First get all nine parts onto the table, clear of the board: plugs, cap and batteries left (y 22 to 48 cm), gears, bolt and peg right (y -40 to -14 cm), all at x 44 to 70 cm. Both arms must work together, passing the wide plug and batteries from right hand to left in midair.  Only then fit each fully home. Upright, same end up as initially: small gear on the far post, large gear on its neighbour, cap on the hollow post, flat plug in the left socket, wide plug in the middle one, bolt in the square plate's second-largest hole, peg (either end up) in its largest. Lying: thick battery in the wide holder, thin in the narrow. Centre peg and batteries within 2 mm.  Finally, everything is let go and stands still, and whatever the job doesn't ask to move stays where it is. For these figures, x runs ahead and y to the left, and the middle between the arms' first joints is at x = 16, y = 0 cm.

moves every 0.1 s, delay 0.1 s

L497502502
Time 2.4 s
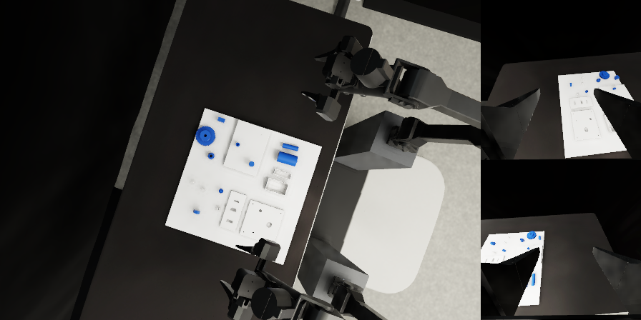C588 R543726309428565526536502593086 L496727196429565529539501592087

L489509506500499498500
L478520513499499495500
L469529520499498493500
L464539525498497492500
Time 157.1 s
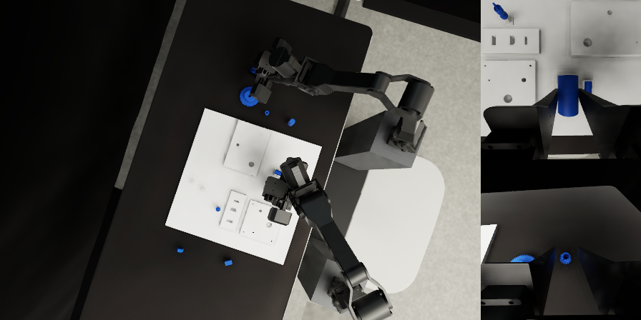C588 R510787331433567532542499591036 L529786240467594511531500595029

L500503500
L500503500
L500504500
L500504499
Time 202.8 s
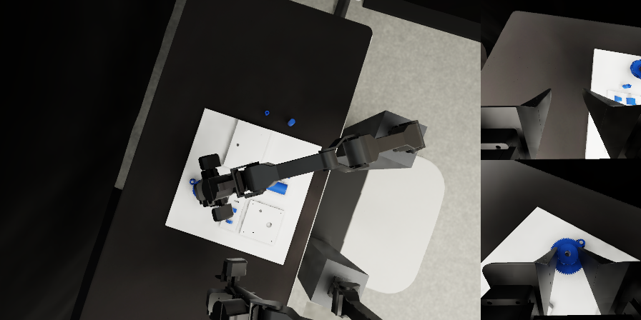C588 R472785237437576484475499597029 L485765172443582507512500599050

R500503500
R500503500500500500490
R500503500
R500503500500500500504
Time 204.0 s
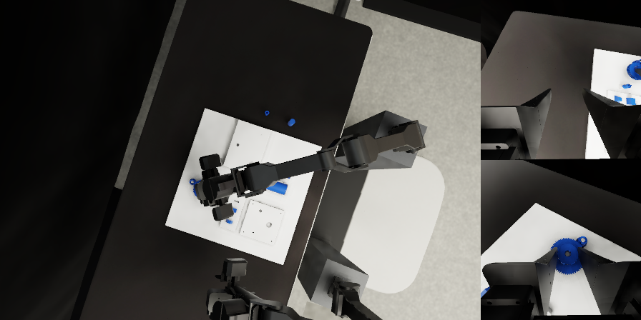C588 R472788237436575484475499597029 L485765172443582507512500599050

R500505499
R500505499500499500504
R500505500
R500504501
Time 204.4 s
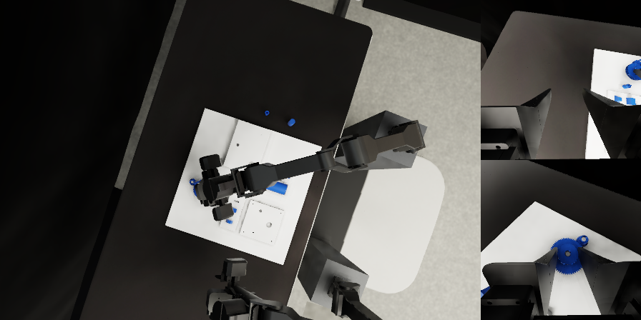C588 R472789237436575484474499597029 L485765172443582507512500599050

R500503500500500499490
R501503500
R500503500500500500504
R500504500
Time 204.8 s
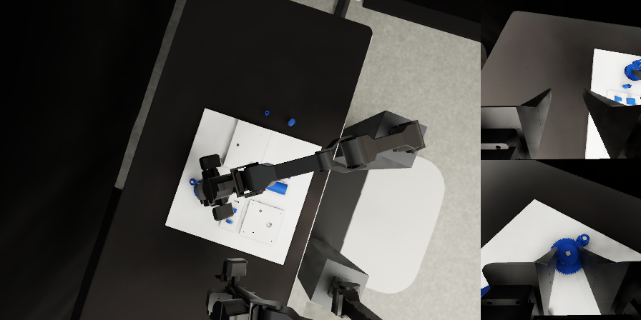C588 R472790237437576484474499597029 L485765172443582507512500599050

R500504500
R500500500500500500490
R500500500
R500501500500500500504
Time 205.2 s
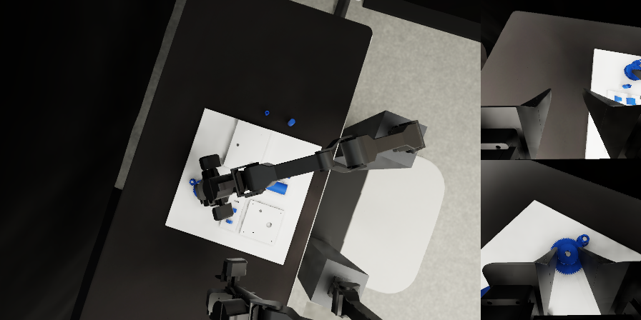C588 R472790237436575484474499597029 L485765172443582507512500599050

hold
R500501500500500500514
R500501500500500500510
R500501500500500500506
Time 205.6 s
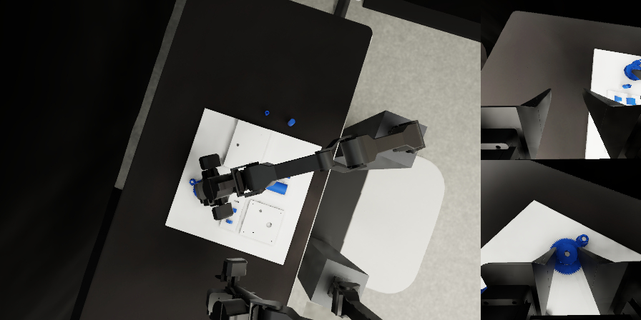C588 R472790237436575484475499597038 L485765172443582507512500599050

hold
hold
hold
hold
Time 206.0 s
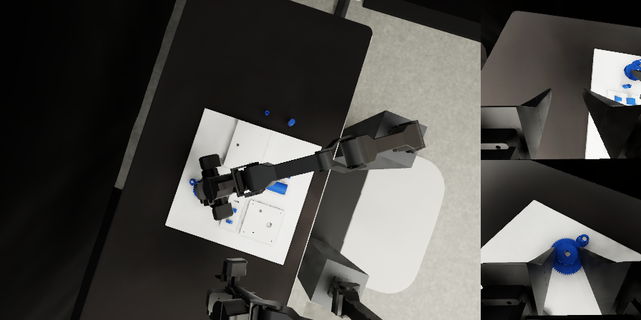C588 R472790237436575484474499597038 L485765172443582507512500599050

hold
R501494500
R501488500
R505480506500501499495
R509475513500503499495
R507484510
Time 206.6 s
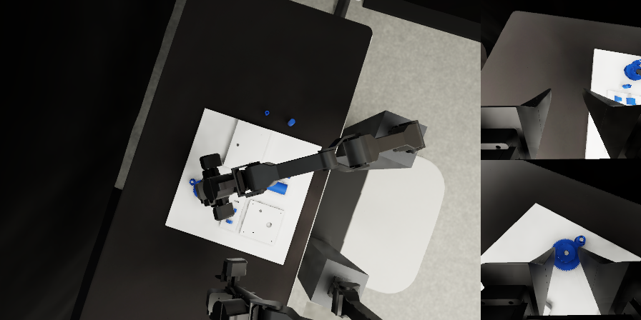C588 R473785238437576484475499597032 L485765172443582507512500599050

R503495504
hold
hold
hold
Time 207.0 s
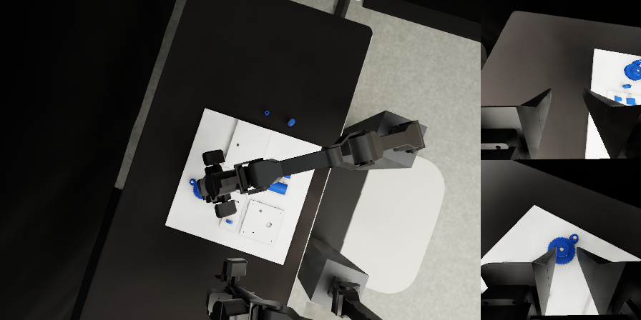C588 R475783240437576485476499597032 L485765172443582507512500599050

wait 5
R501500503
R504499515500502500500
R510499529501505498500
R516498543501507497500
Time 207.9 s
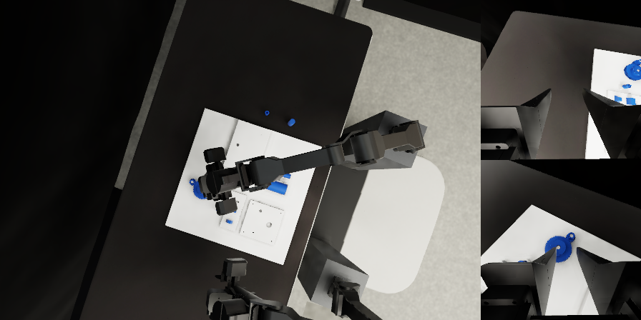C588 R476782243437576487478499598032 L485765172443582507512500599050

R524499551500509497500
R531500558500510497500
R538502561501511496500
R544503559501511495500
